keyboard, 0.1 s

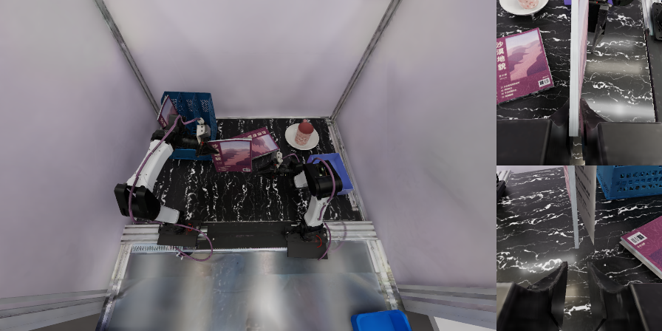R 65 873 473, -99 5 14, 15 6 99, 23. L -137 701 484, 93 36 9, 10 -1 -100, 6. Camera 975, 1 86 50, 100 -1 0

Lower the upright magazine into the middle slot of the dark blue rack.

R> x1 L> a8 r8 w3 q3 x6
